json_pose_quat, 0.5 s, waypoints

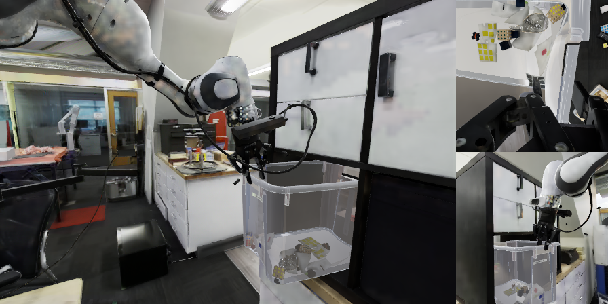R 617 64 328, 25 -5 -97, -95 19 -25, 38. Camera 234 -457 504, 48 87 -15, 88 -48 1
{"arm": {"position": [0.617, 0.064, 0.328], "rotation": [0.081, -0.631, 0.766, -0.098], "gripper": 0.038}}

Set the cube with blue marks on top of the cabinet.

{"arm": {"position": [0.615, 0.065, 0.328], "rotation": [0.082, -0.631, 0.765, -0.098], "gripper": 0.058}}
